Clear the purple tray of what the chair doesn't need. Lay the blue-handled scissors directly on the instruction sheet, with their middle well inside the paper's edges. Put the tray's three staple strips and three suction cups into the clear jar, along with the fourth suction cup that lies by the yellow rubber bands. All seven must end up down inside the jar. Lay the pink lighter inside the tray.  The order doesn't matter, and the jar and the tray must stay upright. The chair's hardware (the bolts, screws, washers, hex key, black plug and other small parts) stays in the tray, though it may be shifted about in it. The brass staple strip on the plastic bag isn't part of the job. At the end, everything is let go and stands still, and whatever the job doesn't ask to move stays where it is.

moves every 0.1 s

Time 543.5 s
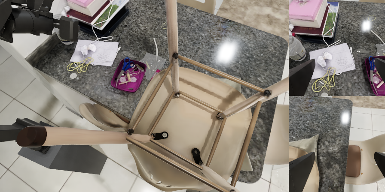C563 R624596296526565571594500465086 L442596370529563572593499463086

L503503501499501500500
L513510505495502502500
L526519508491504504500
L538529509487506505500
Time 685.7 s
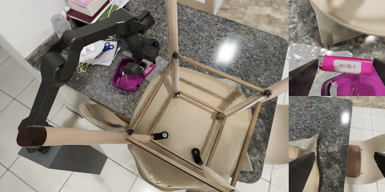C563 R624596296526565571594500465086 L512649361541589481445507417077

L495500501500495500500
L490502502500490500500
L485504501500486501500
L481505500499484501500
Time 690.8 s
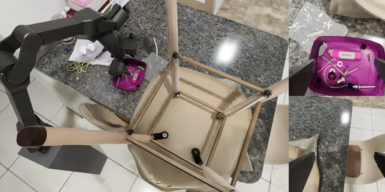C563 R624596296526565571594500465086 L492639362546589499484507402085

L498489501
hold
hold
hold
hold
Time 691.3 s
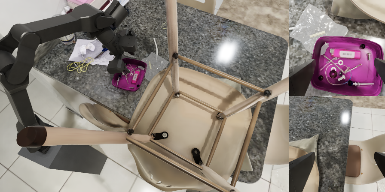C563 R624596296526565571594500465086 L492638362545589499484507402085

L504501504500498499460
L508502509500495499460
L509502512500493499460
L510503511500493499460
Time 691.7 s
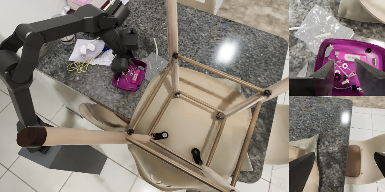C563 R624596296526565571594500465086 L495639365546589502491507401021

L510503512500493499478
L508502510500494499492
L508502510500494499506
L509503510500494499506
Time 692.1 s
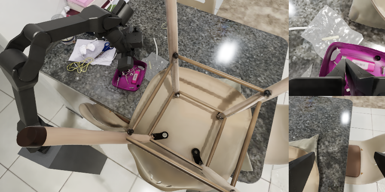C563 R624596296526565571594500465086 L498641369547588506499507400001

L510502512500493499506
L511502512500494499505
L510502512500494499505
L508503510499494499505
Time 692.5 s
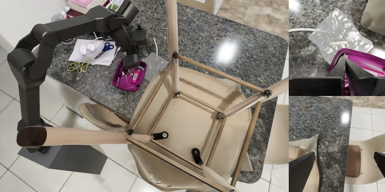C563 R624596296526565571594500465086 L502642374547588510508507401001

L508503509499494499505
L509503510500493499505
L510502512500493499505
L510503512500493499505
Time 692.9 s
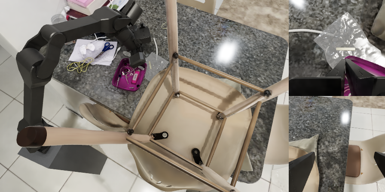C563 R624596296526565571594500465086 L506643378547587514517507402001

L510503511500493499505
L508502510500494499505
L508503509500495499505
L508505510500495499505
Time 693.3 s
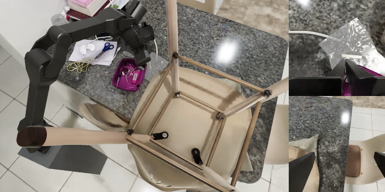C563 R624596296526565571594500465086 L509645382547587518525506403001

L508507510500494499505
L508506510500494499505
L508506509500495499505
L507505509500496499505
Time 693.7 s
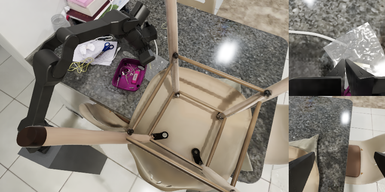C563 R624596296526565571594500465086 L512648385546586521532506406001

L504503505500498500505
L503503504500499500505
L504505504500499500505
L504506505500500500505
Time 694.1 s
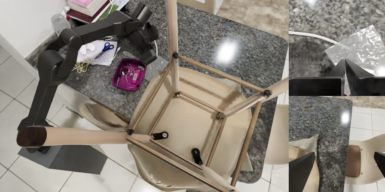C563 R624596296526565571594500465086 L514650387546586522534506406001

L503506504500500500505
L503505504500500500505
L503504503500500500505
L503504503500500500505
